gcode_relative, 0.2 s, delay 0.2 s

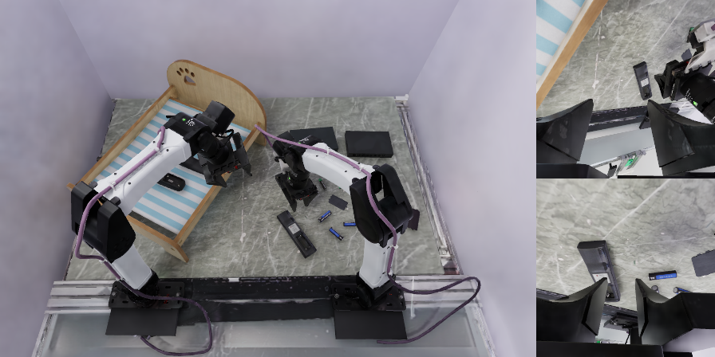R 261 -120 65, 4 3 -100, 44 -90 -1, 37. L 282 64 193, 24 -30 -92, 26 -90 36, 73. Camera -168 -15 958, 50 -1 -86, 1 -100 2

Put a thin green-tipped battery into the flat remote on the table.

T1 G91 G1 X24.8 Y-11.6 Z-0.7 A0.3 B-0.3 C-1.1 S36.5
T2 G91 G1 X-0.2 Y-20.9 Z-15.2 A1.1 B4.1 C1.4 S72.4
